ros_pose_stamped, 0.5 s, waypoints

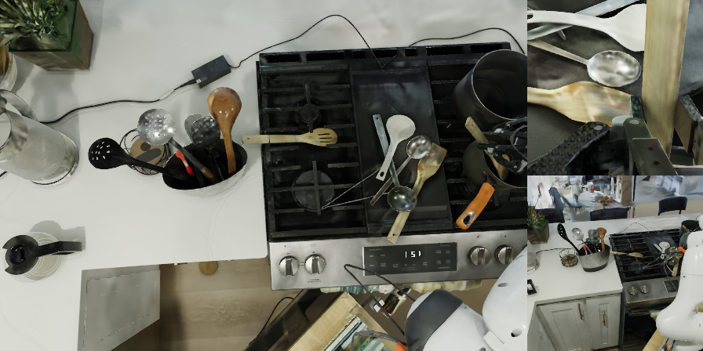R 243 -668 180, 64 17 -75, 38 -92 11, 23. Camera 422 -114 942, 16 -15 -98, -69 -73 0
pose: {position: {x: 0.2428, y: -0.6679, z: 0.1795}, orientation: {x: -0.914, y: -0.202, z: -0.351, w: 0.016}}
gripper: {position: 0.0231}

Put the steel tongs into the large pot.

pose: {position: {x: 0.2397, y: -0.6750, z: 0.1769}, orientation: {x: -0.916, y: -0.205, z: -0.346, w: 0.002}}
gripper: {position: 0.0478}
